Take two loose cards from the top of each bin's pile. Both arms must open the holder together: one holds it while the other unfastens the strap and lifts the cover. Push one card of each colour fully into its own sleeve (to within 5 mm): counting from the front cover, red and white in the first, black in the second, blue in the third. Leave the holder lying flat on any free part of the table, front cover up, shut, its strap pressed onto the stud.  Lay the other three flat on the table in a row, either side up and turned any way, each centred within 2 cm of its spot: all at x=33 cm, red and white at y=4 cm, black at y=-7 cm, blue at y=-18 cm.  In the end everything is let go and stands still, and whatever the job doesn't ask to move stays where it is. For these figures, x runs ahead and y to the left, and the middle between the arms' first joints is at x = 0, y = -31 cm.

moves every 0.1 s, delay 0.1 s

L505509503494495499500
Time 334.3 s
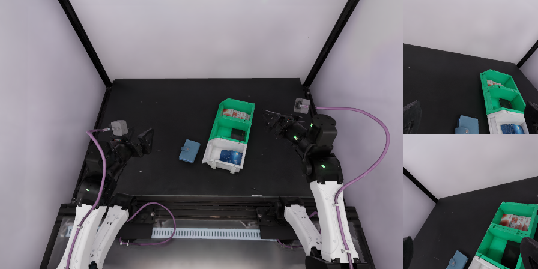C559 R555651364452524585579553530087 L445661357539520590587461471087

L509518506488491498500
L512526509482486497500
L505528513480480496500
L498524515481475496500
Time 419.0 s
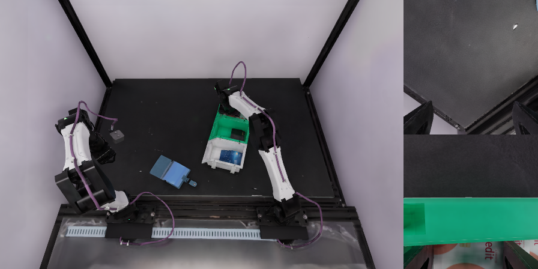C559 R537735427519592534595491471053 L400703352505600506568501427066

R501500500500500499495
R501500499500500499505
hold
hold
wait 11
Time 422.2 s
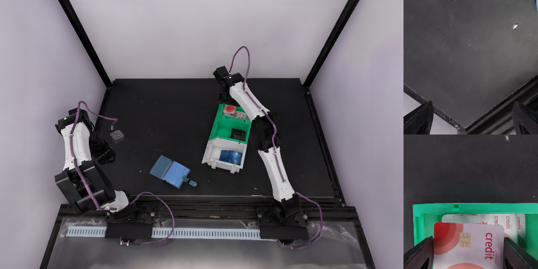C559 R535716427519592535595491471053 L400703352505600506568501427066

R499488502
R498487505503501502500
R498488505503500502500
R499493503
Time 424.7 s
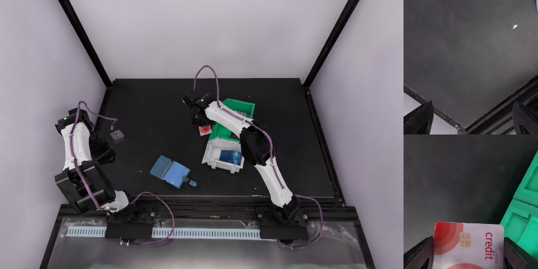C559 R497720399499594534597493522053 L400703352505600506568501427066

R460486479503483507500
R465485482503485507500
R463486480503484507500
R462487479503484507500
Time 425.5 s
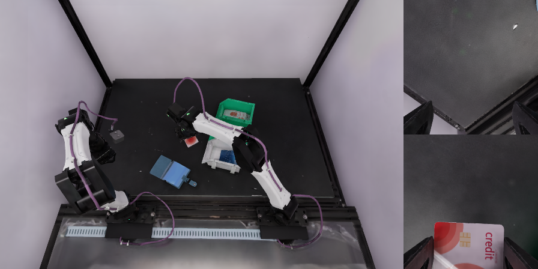C559 R478721386487594531588497548053 L400703352505600506568501427066

R457496479501483506500
R461497483501485506500
R459501481501484505500
R459505480500483505500
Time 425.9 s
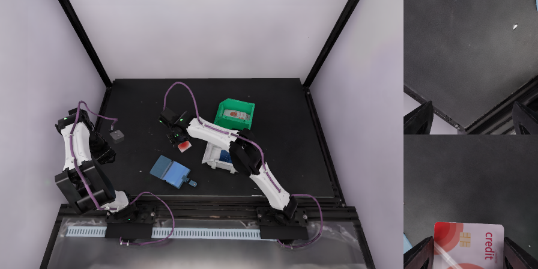C559 R469721379481594529581499559053 L400703352505600506568501427066

R455505478500482505500
R460503481500485505500
R459502479500484505500
R460502478500484504500
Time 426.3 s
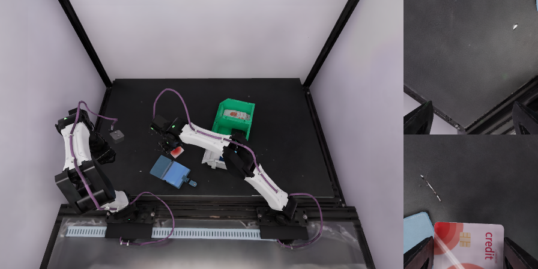C559 R458724373475594525572500569053 L400703352505600506568501427066

R457503476500482504500
R466504478499484503500
R468508475499484502500
R471510476498485501500
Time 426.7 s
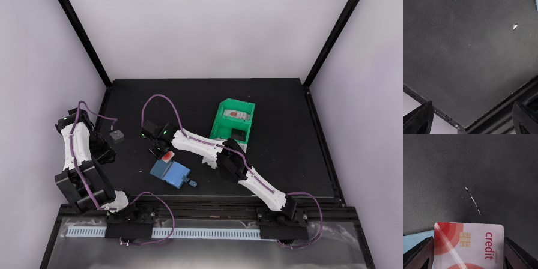C559 R448726367470593522562502578053 L400703352505600506568501427066

R470509480499485502500
R475508482499487502500
R486512486498490501500
R492512491498494501500
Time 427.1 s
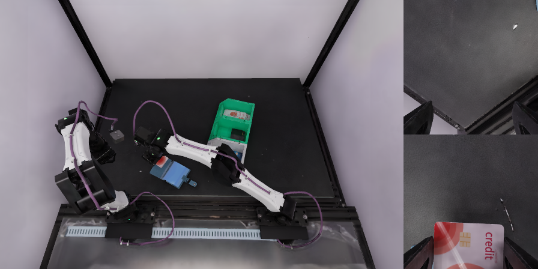C559 R441729362467593518554502584053 L400703352505600506568501427066

R494512496499496501500
R495515498499497501500
R495517498499497501500
R495517497499497501500
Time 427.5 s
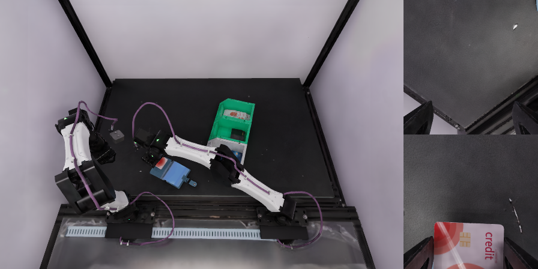C559 R441731362468593518553503585053 L400703352505600506568501427066

R494516497500497502500
R494515498500497502500
R493514498500497503500
R492508499500497503500
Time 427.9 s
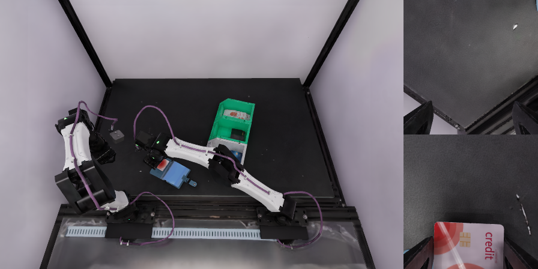C559 R441735361469594517553502585053 L400703352505600506568501427066

R492506499500497504500
R492503498500497503500
R493503498500497503500
R493502498500497503500
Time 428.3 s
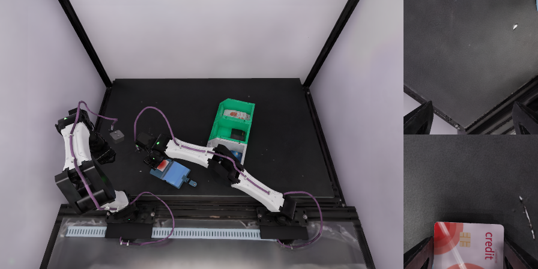C559 R441736362468593517553502585053 L400703352505600506568501427066

R493502498500497503500
R494502498500497502500
R496501498
R497501498
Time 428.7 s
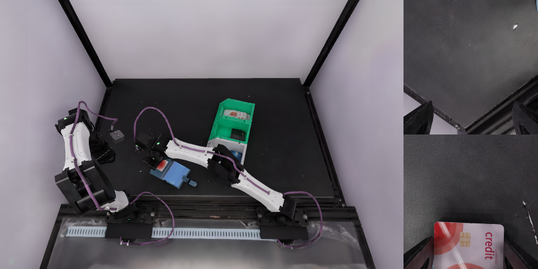C559 R440736362466593517551503586053 L400703352505600506568501427066

R499501499
hold
hold
hold
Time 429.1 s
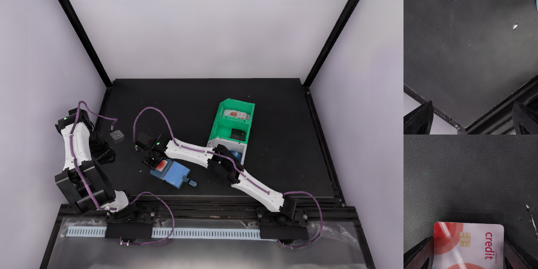C559 R439736361466592516550504586053 L400703352505600506568501427066

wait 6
R500502500500500500514
R500503500
R501503500500500500513
R501503500
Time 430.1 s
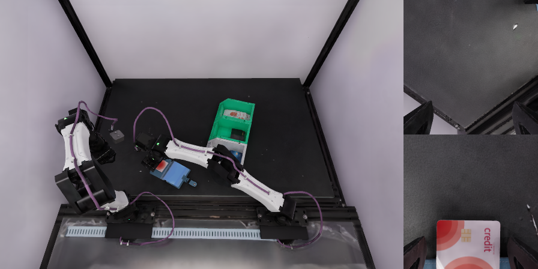C559 R439737361465592516550504586067 L400703352505600506568501427066

R500502500
hold
R498498501
R498498501
R499498501
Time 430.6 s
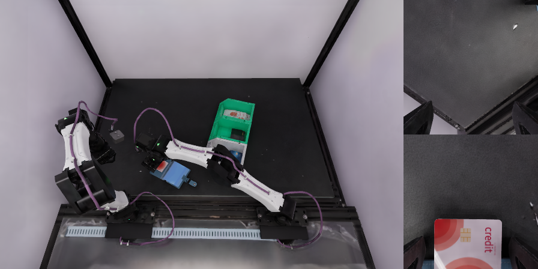C559 R439738361466593516550504586068 L400703352505600506568501427066

hold
R499497500
R500496500
R500491500
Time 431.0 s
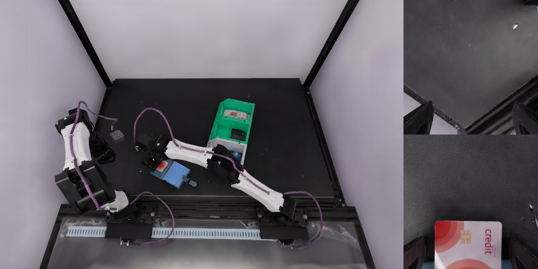C559 R439737361466592516550504586068 L400703352505600506568501427066

R500485500
R502472501 L507505502500507500500
R504460502500501500500 L514509504500514500500
R517463510500506499500 L518513504500519500500
R531470517499511498500 L520514505500521500500
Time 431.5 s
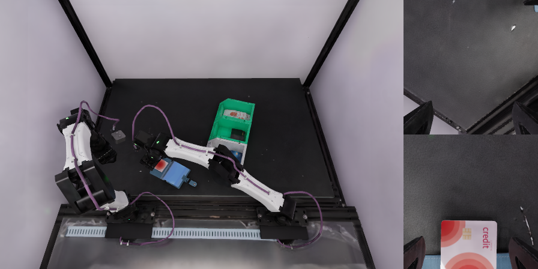C559 R438731362464592517550504586068 L403705353505600505562500422066

R545478524498516496500 L518513505501521501500
R548470530500519498500 L516512506502521501500
R545459538503521501500 L516513506501521501500
R543456538504522503500 L515512506501521501500
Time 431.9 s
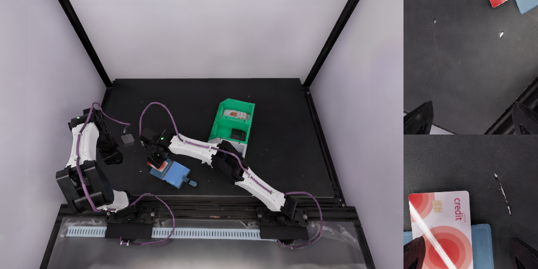C559 R451733366474595516561503579068 L409708354506600503547500412066

R529461528505517504500 L511510505501516501500
R529465526504516503500 L511511504501516500500
R531469527504517502500 L512513503500516500500
R539469530504519502500 L515514504500519500500
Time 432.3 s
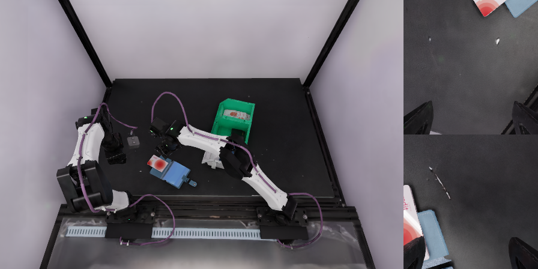C559 R460728373477595521571502570068 L413710355506600504533501406066

R532470524504516502500 L512512503500516500500
R535466529504517502500 L512512504500516501500
R535465531505518502500 L513512504500517501500
R541467531504519501500 L516514504500519501500
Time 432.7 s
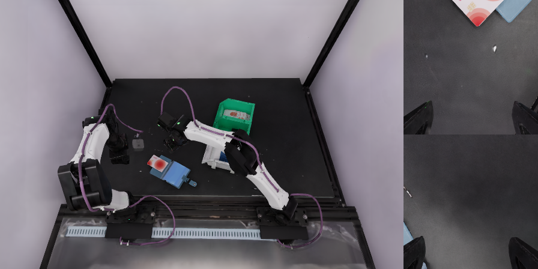C559 R469726379480595524580501560068 L417713356507600503519502402066

R536470523504516500500 L511512502499515501500
R539470523503516500500 L510512502500515501500
R542471522503517499500 L511512503500516501500
R548471524502519498500 L514514503500519501500
